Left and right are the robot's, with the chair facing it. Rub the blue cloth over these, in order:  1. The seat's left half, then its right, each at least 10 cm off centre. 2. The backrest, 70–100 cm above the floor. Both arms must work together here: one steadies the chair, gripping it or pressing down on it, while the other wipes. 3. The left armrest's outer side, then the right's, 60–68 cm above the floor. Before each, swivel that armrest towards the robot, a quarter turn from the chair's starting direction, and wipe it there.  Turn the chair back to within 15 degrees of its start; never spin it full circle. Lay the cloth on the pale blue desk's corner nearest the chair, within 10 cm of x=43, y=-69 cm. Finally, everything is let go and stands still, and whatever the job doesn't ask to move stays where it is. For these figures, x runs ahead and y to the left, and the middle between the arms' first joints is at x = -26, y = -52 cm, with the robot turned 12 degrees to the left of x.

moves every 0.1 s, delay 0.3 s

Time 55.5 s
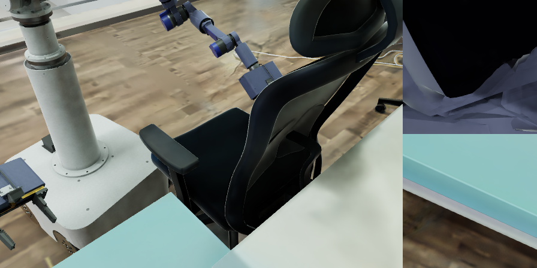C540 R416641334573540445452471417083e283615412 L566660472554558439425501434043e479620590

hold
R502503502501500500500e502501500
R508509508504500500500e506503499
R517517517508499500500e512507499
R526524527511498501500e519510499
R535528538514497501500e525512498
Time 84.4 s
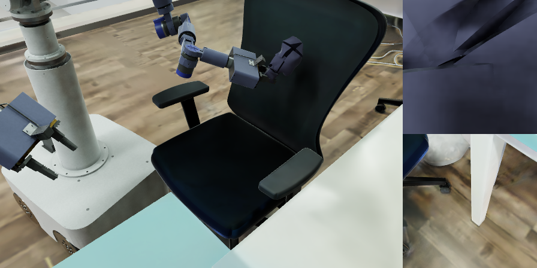C540 R424627369570571490486499401082e303569324 L555639486595532500495513401043e476622573

L382541561505521511490e491467573
L381533570504520515490e492462567
L385521575504517519490e495459560
L397509576505513520490e497459550
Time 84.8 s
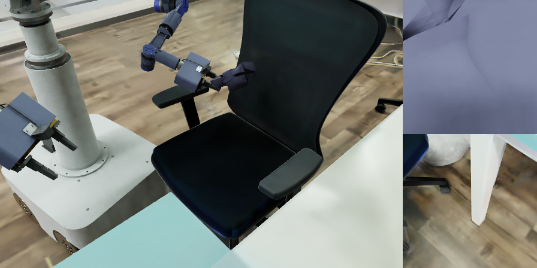C540 R424627369570571490486499401082e303569324 L510657504589536471463518409043e471614606

L412499570505509519490e499462540
L430493560505506517490e501467530
L450491544504504513490e502475521
L472494526502502507490e502485512
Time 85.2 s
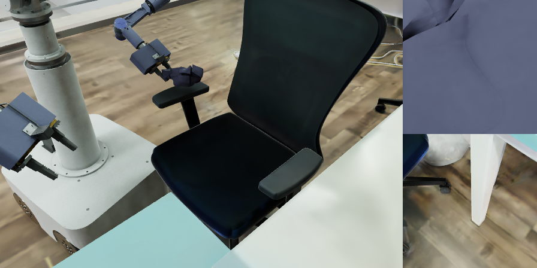C540 R424627369570571490486499401082e303569324 L462664534567559455440508420043e468598630

L490498510e501494505
L499499502
hold
hold
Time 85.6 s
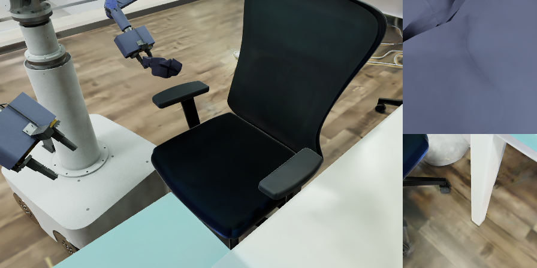C540 R424627369570571490486499401082e303569324 L444661550554571455435501424043e468589638

hold
L499506498
L499513495
L500515494
L499514494
L499514494
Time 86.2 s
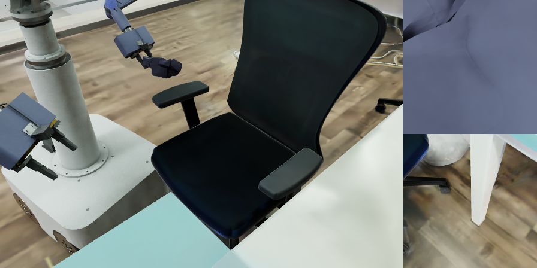C540 R424627369570571490486499401082e303569324 L443663550554571455435501424043e468590638

L500515494
L500512495
L500512495
L500515494
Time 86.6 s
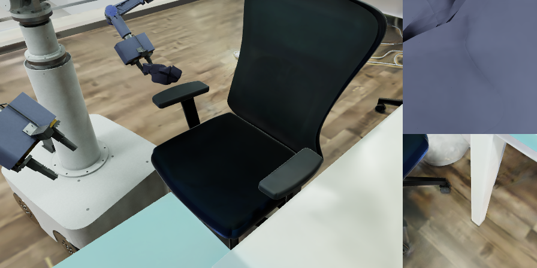C540 R424627369570571490486499401082e303569324 L443669547554571455435501424043e467593635

L500516493
L500515493
L500515494
L500515494
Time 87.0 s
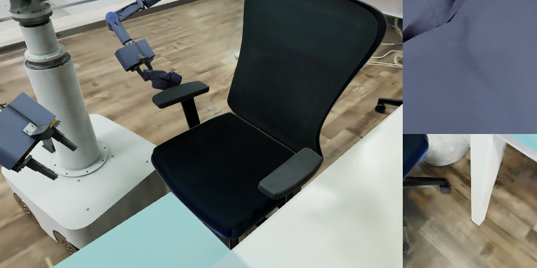C540 R424627369570571490486499401082e303569324 L443675545554571455435501424043e466596633

L501512494
L505508493
L509505491
L510503490
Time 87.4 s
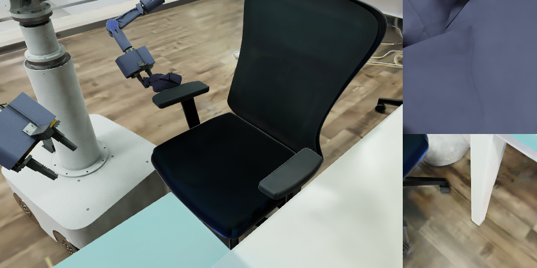C540 R424627369570571490486499401082e303569324 L443682543554571455436501423043e466600629

L510503490
L511502490
L511501490
L510501490
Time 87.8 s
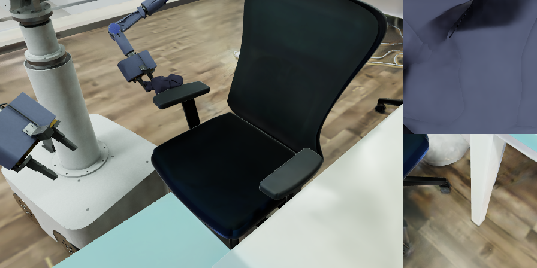C540 R424627369570571490486499401082e303569324 L445685540553572456436500423043e467601628

L509502491
L510500499
L511498506
L512498508
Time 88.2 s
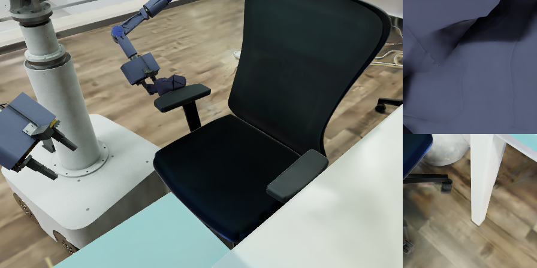C540 R424627369570571490486499401082e303569324 L449686537553572456436500423043e468602627

L513498508
L512499508
L511500508
L508500505
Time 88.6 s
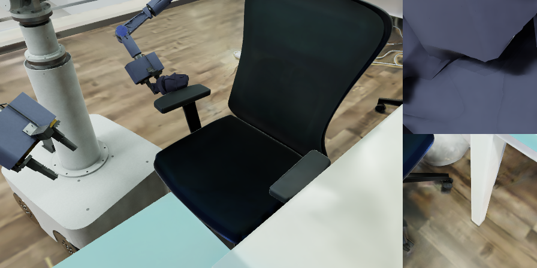C540 R424627369570571490486499401082e303569324 L454685538554571455436501423043e471600628

L508500505
L510500507
L512500509
L511500508
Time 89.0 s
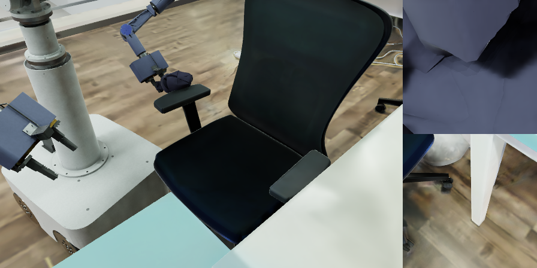C540 R424627369570571490486499401082e303569324 L458685541554571455436501423043e474596630

L511500507
L510500506
L509500506
L508501505
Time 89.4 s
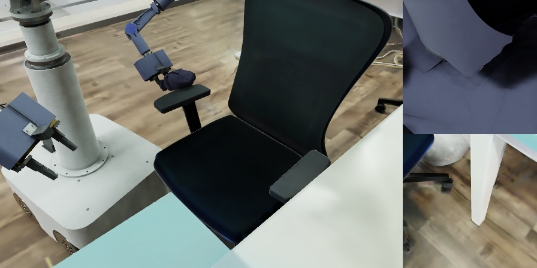C540 R424627369570571490486499401082e303569324 L462685545554571455436501423043e477593632

L508502504
L508503502
L508503502
L506501502
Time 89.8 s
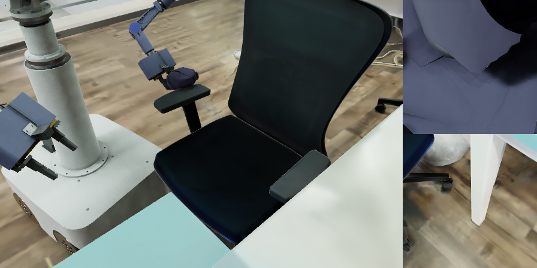C540 R424627369570571490486499401082e303569324 L466685547554571455436501424043e480590633

L505500503
L505501503
L505501502
L505502501
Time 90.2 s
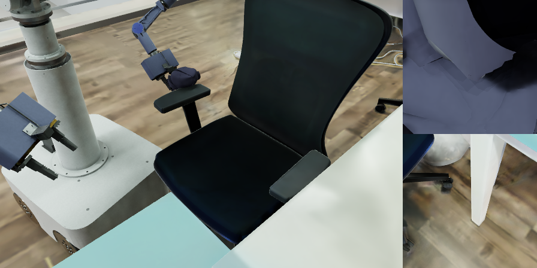C540 R424627369570571490486499401082e303569324 L469686548554571455436501424043e482589634

L504502501
L503500502
L503500502
L504502501
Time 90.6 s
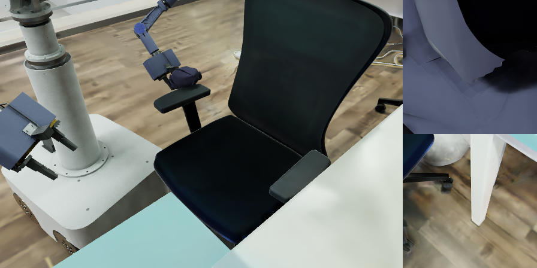C540 R424627369570571490486499401082e303569324 L471687548554571455435501424043e483588634

L505502501
L504501501
L503501501
L503500502
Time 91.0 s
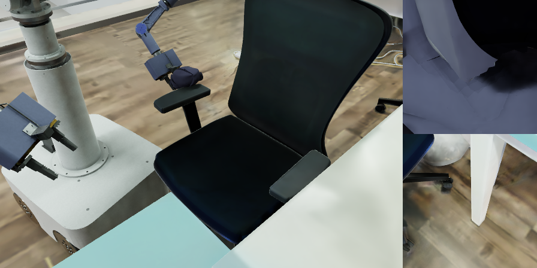C540 R424627369570571490486499401082e303569324 L472687549554571455435501424043e483587635

L504501501
L505503500
L503502500
hold
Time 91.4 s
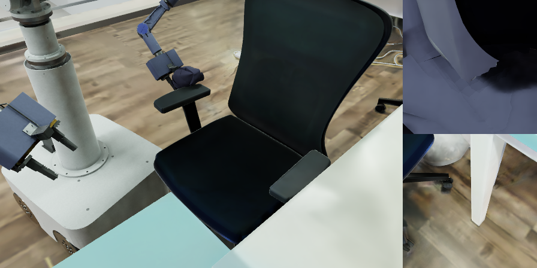C540 R424627369570571490486499401082e303569324 L474687549554571455435501424043e484587635

hold
L501501499
L500500500
L500500500
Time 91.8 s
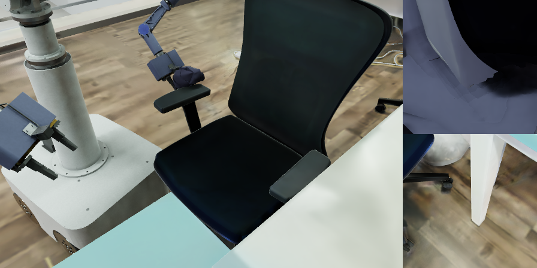C540 R424627369570571490486499401082e303569324 L475688549554571455435501424043e484587635

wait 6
L495501496
L491501492
L489501491
L489501491
L489501491
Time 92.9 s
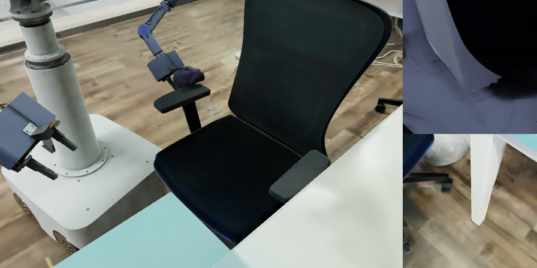C540 R424627369570571490486499401082e303569324 L474688548555571455436501423043e484588634

L489501491
L489501491
L489501491
L493501495
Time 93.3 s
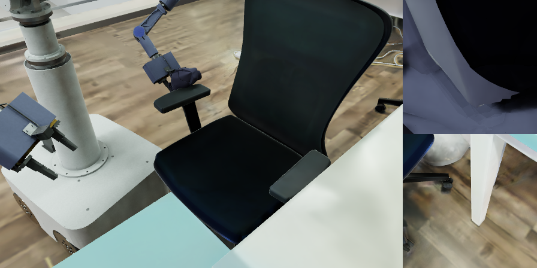C540 R424627369570571490486499401082e303569324 L470688544555570455436501423043e481592632

L493500495
L490500492
L489500491
L489500491
